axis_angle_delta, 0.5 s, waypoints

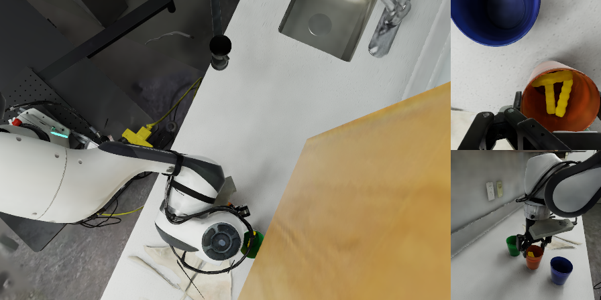R 560 250 69, 0 1 -100, 45 89 1, 79. Camera 480 344 966, -5 5 -100, 74 68 0

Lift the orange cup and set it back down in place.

position: 0.1 -0.2 1.7; rotation: 0.89 -0.45 -0.01 26.2; gripper: 3.9
